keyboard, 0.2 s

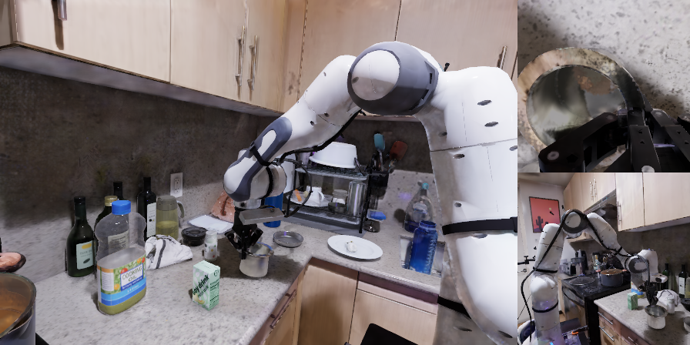R -24 397 767, -1 100 1, -86 0 -51, 5. Camera 470, 1 16 99, 100 -7 0

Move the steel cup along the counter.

> r14 x5
